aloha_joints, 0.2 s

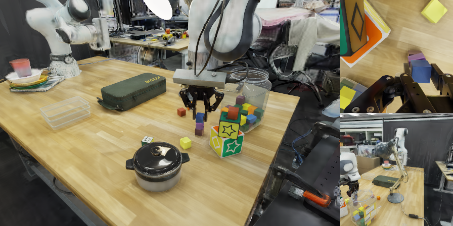R joints 1 28 6 -137 -12 164 79, 482 75 70, -1 0 -100, 88 47 -1, 34. Camera 116 518 405, 66 -56 -49, -66 -75 -3
[0.011, 0.486, 0.112, -2.390, -0.216, 2.868, 1.377, 0.38]

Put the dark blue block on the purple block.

[0.008, 0.477, 0.115, -2.393, -0.213, 2.863, 1.375, 0.68]
